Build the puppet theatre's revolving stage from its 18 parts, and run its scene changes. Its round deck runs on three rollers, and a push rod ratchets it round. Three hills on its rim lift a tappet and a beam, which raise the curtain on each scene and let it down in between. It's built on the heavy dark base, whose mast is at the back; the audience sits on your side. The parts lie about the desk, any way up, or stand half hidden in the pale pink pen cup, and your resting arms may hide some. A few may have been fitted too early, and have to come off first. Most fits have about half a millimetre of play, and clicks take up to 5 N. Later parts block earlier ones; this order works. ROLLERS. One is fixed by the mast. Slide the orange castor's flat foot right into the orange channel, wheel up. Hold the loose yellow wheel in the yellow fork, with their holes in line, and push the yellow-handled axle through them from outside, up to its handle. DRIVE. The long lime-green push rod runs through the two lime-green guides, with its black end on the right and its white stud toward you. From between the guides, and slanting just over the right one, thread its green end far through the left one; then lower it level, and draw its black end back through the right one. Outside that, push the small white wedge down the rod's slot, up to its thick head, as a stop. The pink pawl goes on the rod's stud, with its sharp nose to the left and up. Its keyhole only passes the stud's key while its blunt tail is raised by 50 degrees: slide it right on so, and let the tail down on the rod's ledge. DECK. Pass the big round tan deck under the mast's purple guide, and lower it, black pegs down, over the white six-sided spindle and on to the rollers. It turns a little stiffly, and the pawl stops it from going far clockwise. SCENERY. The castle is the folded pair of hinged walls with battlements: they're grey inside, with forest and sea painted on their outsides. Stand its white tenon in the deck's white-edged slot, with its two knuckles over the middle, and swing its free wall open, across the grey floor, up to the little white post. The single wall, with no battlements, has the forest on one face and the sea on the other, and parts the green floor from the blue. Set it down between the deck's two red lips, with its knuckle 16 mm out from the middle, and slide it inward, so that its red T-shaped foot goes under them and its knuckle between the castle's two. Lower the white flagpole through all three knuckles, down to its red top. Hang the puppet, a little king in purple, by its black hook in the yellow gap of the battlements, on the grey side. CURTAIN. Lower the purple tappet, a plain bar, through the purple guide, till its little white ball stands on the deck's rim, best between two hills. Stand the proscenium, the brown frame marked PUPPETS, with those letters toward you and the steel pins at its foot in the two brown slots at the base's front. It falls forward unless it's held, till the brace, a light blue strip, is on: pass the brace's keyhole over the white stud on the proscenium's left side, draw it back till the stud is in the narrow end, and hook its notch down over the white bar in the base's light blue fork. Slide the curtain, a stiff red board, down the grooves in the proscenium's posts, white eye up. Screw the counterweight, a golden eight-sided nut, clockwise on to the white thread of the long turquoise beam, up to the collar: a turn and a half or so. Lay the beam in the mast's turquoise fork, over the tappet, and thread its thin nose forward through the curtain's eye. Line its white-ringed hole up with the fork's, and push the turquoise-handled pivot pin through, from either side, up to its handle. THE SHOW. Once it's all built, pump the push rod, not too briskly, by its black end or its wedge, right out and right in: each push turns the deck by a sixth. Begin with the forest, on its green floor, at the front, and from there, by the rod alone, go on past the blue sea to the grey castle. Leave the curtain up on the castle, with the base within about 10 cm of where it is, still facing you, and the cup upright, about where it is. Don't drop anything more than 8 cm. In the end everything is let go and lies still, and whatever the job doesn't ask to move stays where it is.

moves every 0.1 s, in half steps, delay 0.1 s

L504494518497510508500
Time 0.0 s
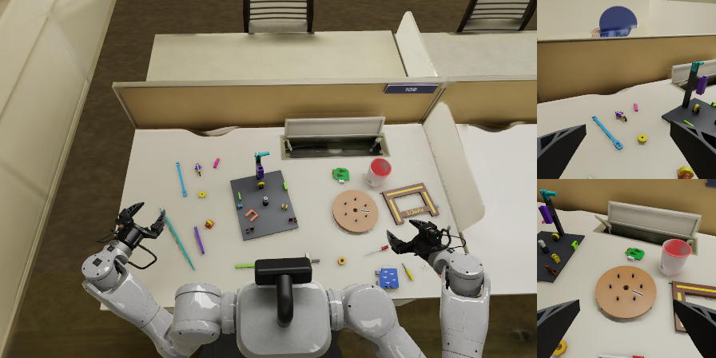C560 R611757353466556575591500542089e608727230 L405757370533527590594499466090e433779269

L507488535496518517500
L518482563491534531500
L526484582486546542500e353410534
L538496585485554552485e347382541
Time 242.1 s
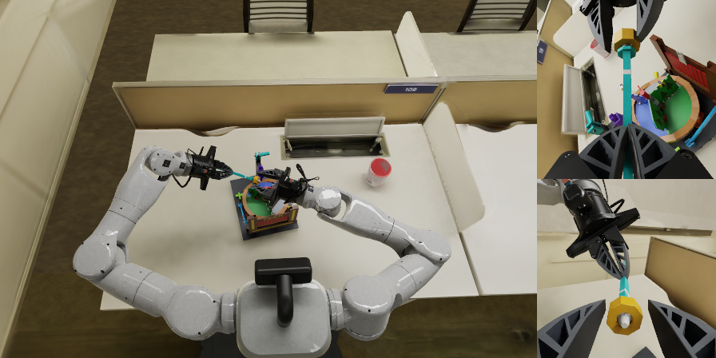C560 R491743389411517542536471589041e618733324 L472747398577561520475557421008e394712310

R497500494596480457500e505468506
R500502496596480455500
R499504494594480455500
R500502496594482457500
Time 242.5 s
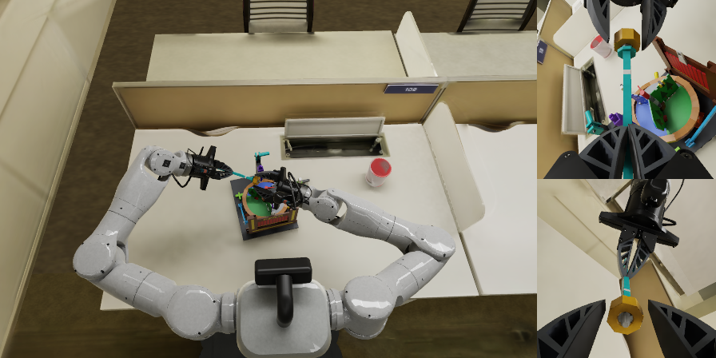C560 R491743389410517541504411545041e619727325 L472747398577561520475557421008e394712310

R497502494596482455500
R497500494590482457500
R498500496581484462500
R500502498565486470500
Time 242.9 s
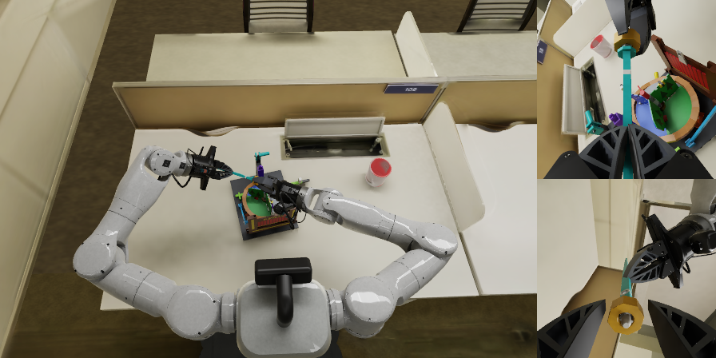C560 R491743389411517542472407478041e619724326 L472747398577561520475557421008e394712310

R500502498554488475500
R500502500540492482495
R500500498527494487495
R500500500513498493500
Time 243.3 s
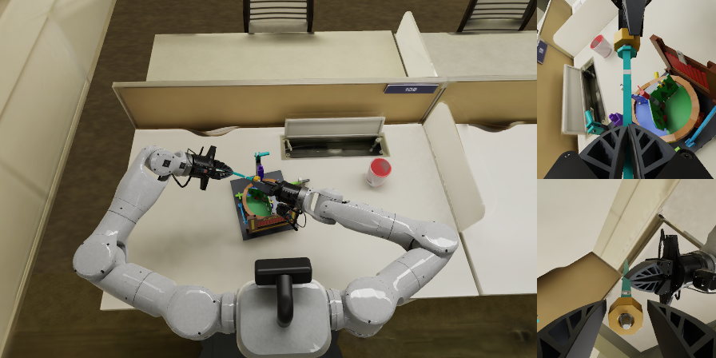C560 R491743388410517541462423448037e619723326 L472747398577561520475557421008e394712310

hold
R500502500500500500495
R500500498500500500495
R500500498500500500494
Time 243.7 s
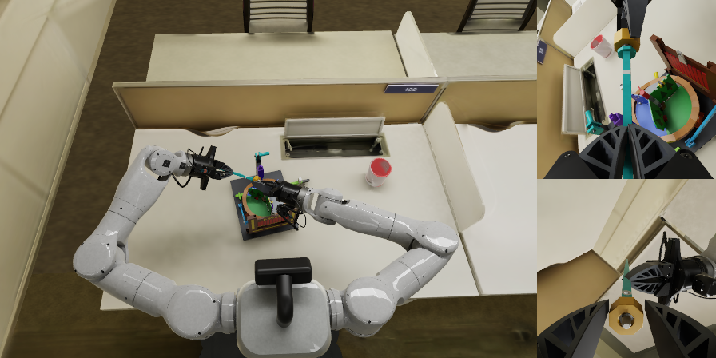C560 R491743388410517541461424447033e619722326 L472747398577561520475557421008e394712310

R500500500500500500494
R500500500500500500494
R500500500500500500494
R500500500500500500495
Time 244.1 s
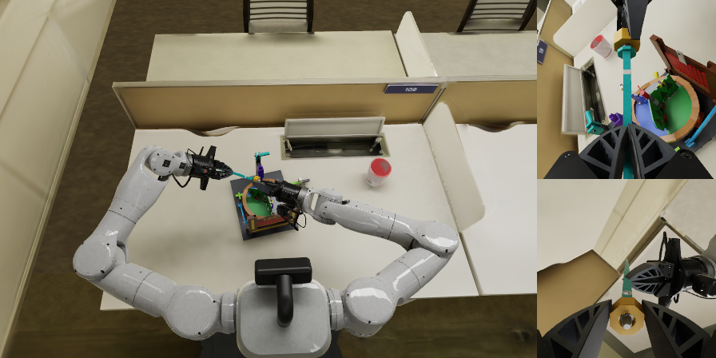C560 R491743388410517541461424447029e619722326 L472747398577561520475557421008e394712310

R500500500500500500495
R500500500488502505507
R500500500477504510500
R500500500460508520500
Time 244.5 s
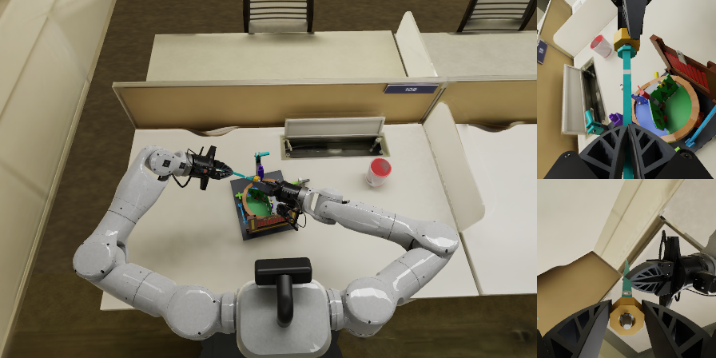C560 R491743388410517541464419454029e619723326 L472747398577561520475557421008e394712310

R498500500444510525500
R498500500429514533500
R498500500415516538500
R498500498410516541500
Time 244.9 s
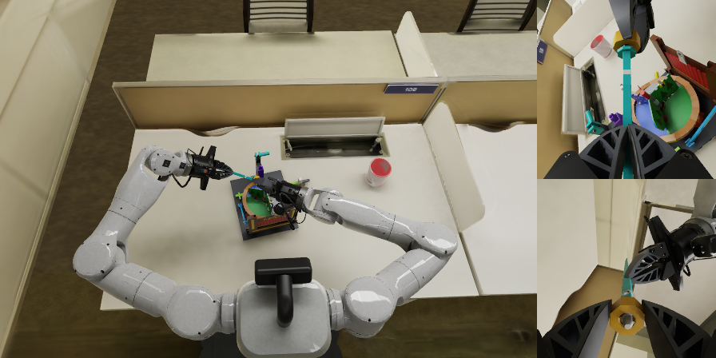C560 R491743388410517541484401506029e619725326 L472747398577561520475557421008e394712310

R498500500408516543500
R498500500406518543500
R498500500406518543500
R498500500408518543500
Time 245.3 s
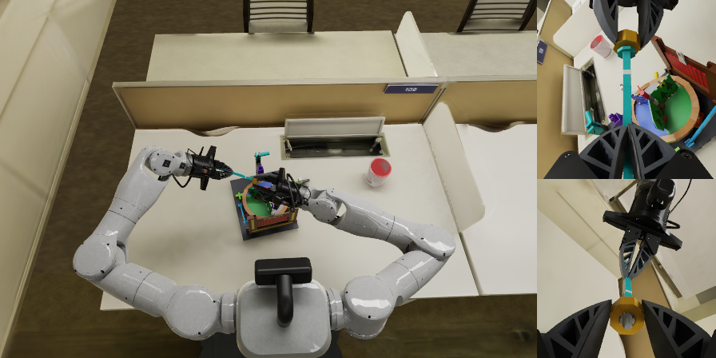C560 R490743388410517541519430569029e619728325 L472747398577561520475557421008e394712310

R498500500408518543500e496510500
R498500500406516543500e496510500
R498500500408516543500
R496500500408518543500
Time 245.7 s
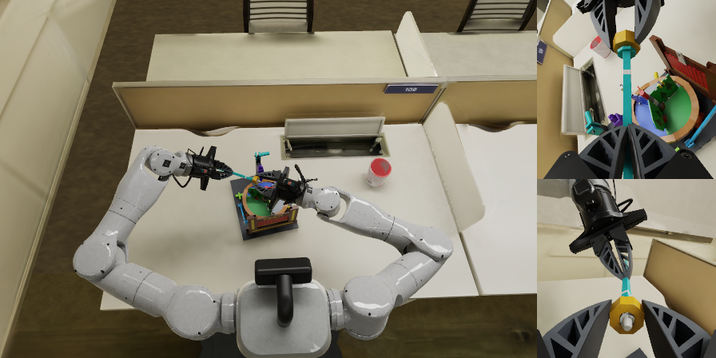C560 R490743389410517541542501591029e618732325 L472747398577561520475557421008e394712310

R496500500406518543500
R498500500413516541500
R498500500421514538500
R498500500433512533500
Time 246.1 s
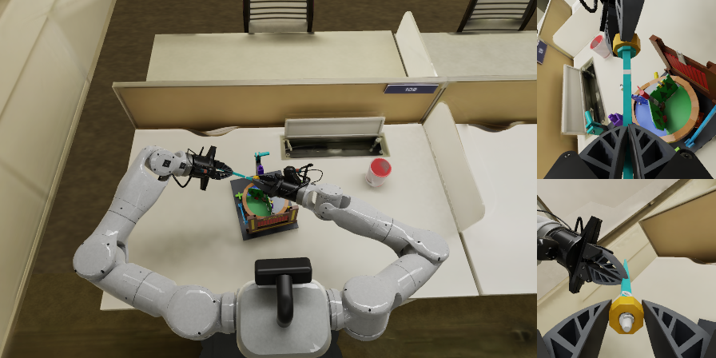C560 R490743389410517541541567561029e617736324 L472747398577561520475557421008e394712310

R498500500444510525500
R498500500462508518500
R498500500473506513500
R498500498487502507500
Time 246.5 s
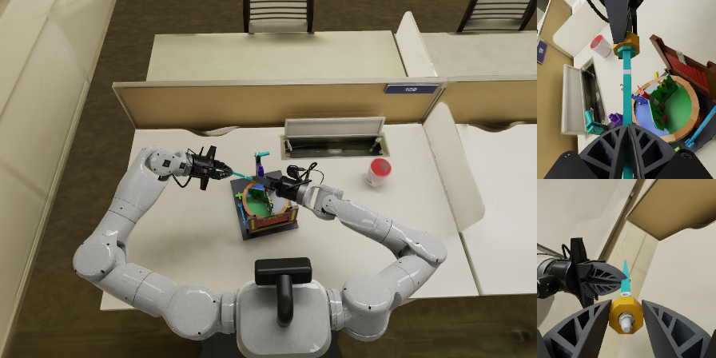C560 R490743389411517542533588534029e617738324 L472747398577561520475557421008e394712310

hold
hold
hold
R500500500490502505500
R500500500481502508500
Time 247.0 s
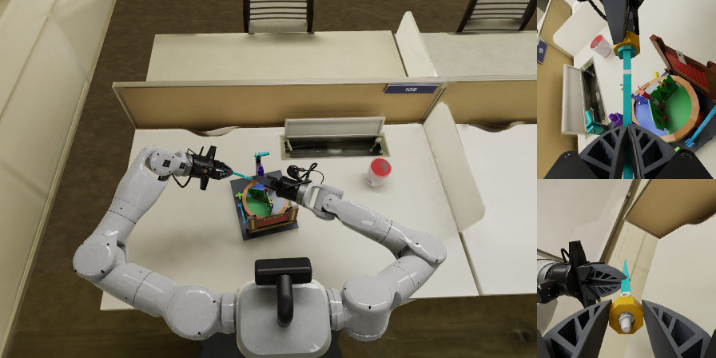C560 R490743389410517541531590531029e616738323 L472747398577561520475557421008e394712310

R498500500467506515500
R498500500458508520500
R500500498458508518500
R500500500460508518500
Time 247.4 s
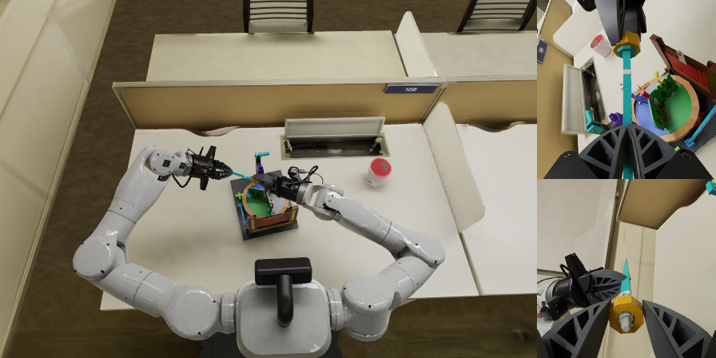C560 R490743389410517541520598503031e616740323 L472747398577561520476557421008e394712310

R500500500469506515500
R500500500479504510507
R500498502490502505500
hold
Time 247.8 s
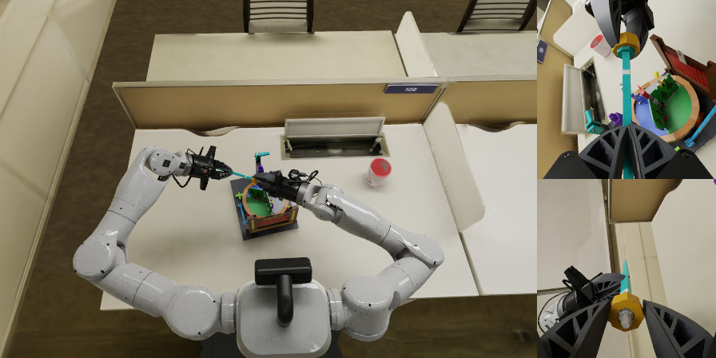C560 R489743389410517541512598487031e616741323 L472747398577561520476557421008e394712310

hold
hold
R500500502500500500514
R500500502500500500512
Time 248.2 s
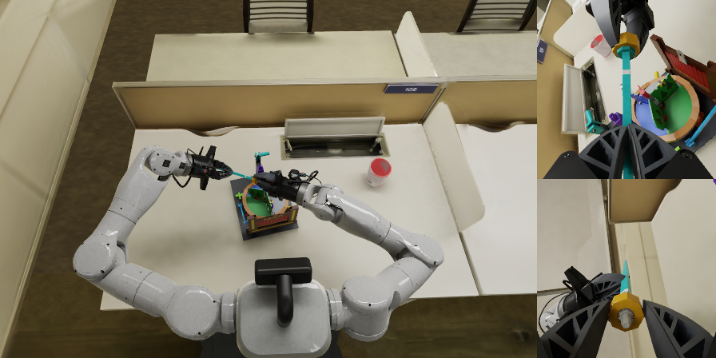C560 R489743389410516541512598487036e616741323 L472747398577561520476557421008e394712310

R500500502500500500506
hold
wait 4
R517496490
R536494482
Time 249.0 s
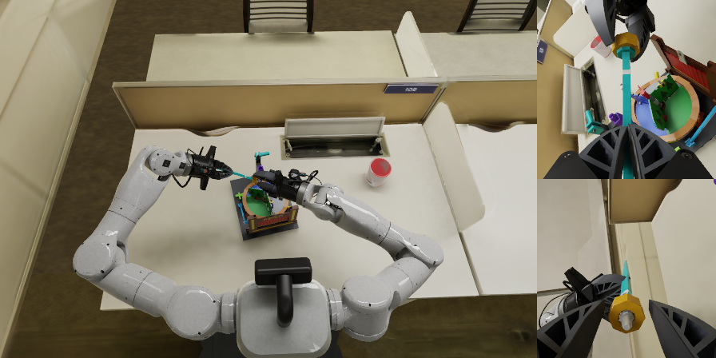C560 R490743388410516541512598486042e617740321 L472747398577561520476557421008e394712310

R547498489512500497500
R550504497525498492500
R536520521547494485500
R520532544565492482500
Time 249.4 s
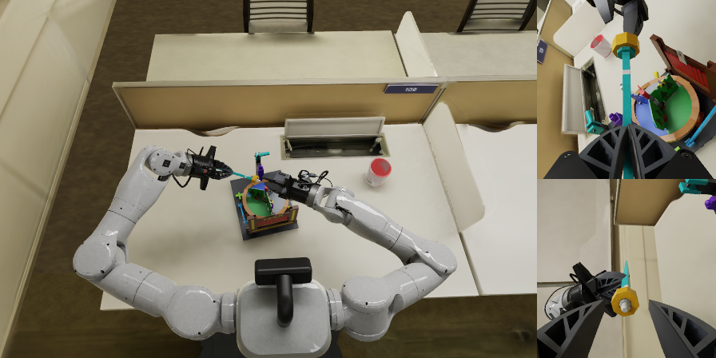C560 R499742388410512541517598508042e621738317 L472747398577561520476557421008e394712310

R511542555568488477500
R509540555566486476500 L500500498
R510536561566484476495
R508536560566480474495
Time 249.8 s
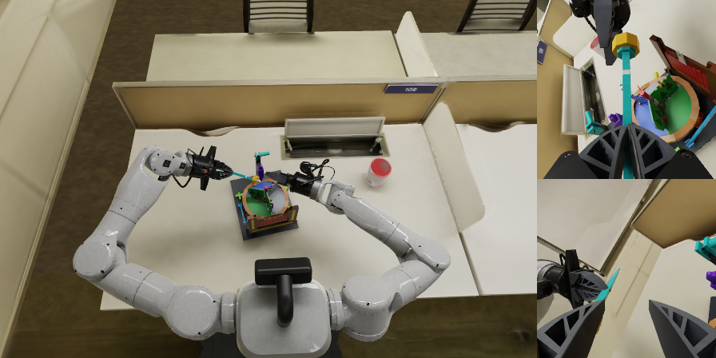C560 R501750400407508536529576558041e617740322 L472747398577561520475557421008e394712310

R506536562566478472493 L506496503496488496492
R504534564564476472500 L513494507491476491492
R504532566562474472494 L523490508485460485492
R504530564561472470500 L527490511478448482492
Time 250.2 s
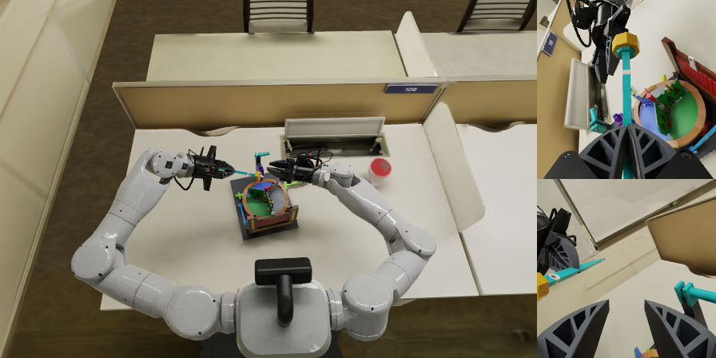C560 R502757411403513523526533591033e608739332 L474745400576558530494552415008e393712308

R504528564561470470495 L531492509474444480492
R504526562561468470500 L529494511470442481492
R506526558561468468500 L525500514466444481492
R505522556559470468500 L524502516466446481492
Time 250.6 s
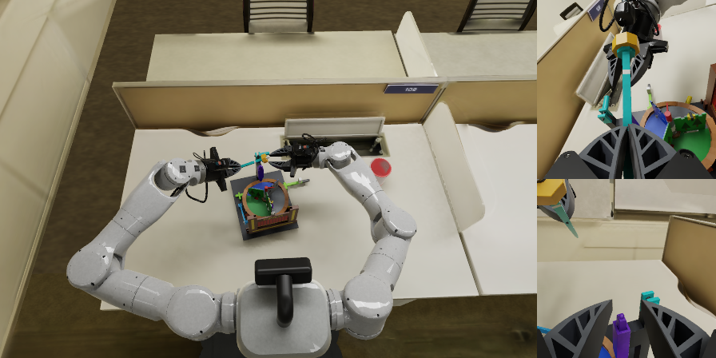C560 R503763423404527509504484599028e594734344 L480744403566557549540529413008e393713306

R506518546551474471500 L522508520464446481492e513524531
R506514538544478474500 L522512518464448483492e520528542
R504510526532484481500 L520522520462446486492
R504506518523490486500 L518526522461446490492
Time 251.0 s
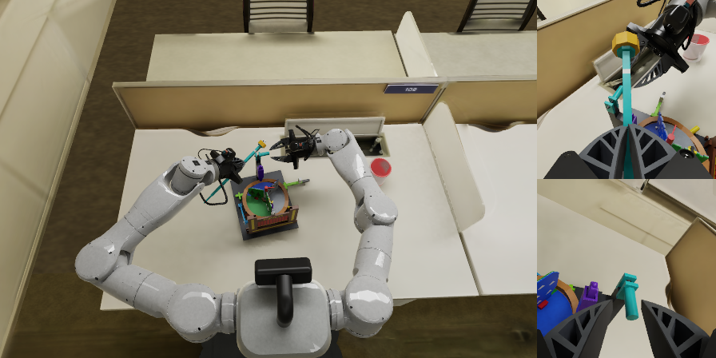C560 R505765431409542505483454587028e583728351 L482746408551564558575501434008e396716313

R505506506511494493500 L519530530461442494492
L517534534461436496493
L522540536470430499493e571484588
L524544536476428504493e583486590
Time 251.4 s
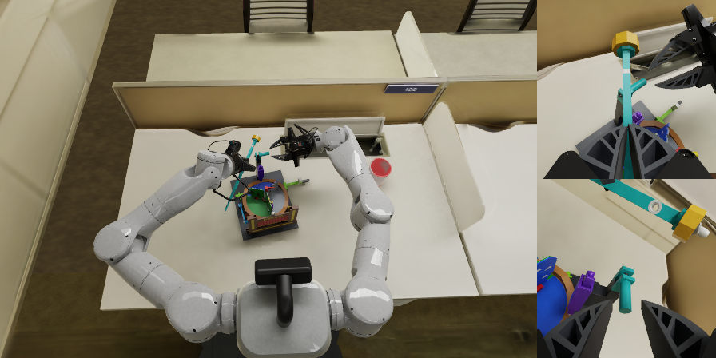C560 R505766432411545505480450584028e580727352 L483753416526576559596484478008e406717327

L535538529491440507493
L535528529503446506493
L532524519507462505493
L525520512506476503493
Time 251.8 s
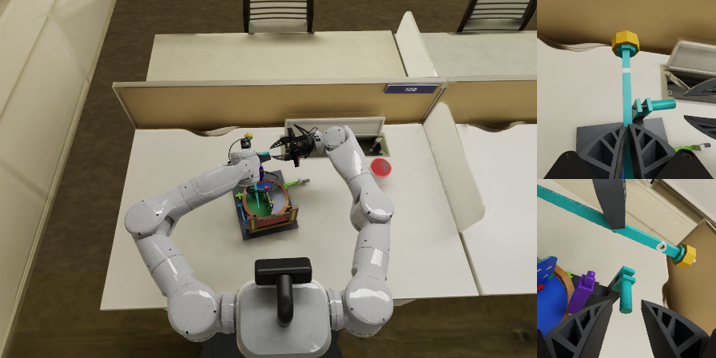C560 R505766432411545505479450584028e580727352 L488760422499578563598487518008e420716339

L511512505502488502493e523486514
L504506500e507482505
L496492504
L498494504
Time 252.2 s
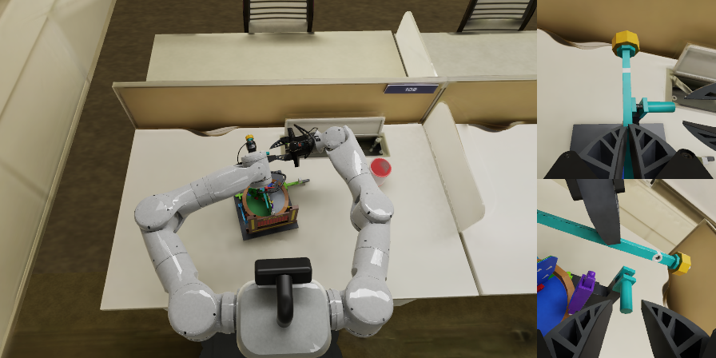C560 R505766432411545505479450584028e580727352 L490761422495577563597488523008e425715342

hold
hold
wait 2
R488506501500502500495
R476512502500502500495
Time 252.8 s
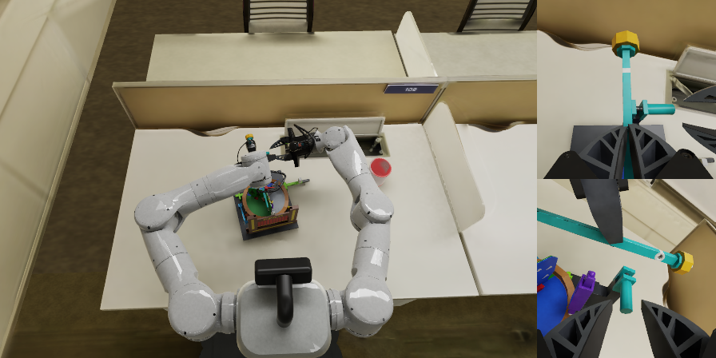C560 R505766432411545505480450584026e579727352 L490761422495577563597488523008e425715342

R470514501
R474512503
R480510502
R484510502
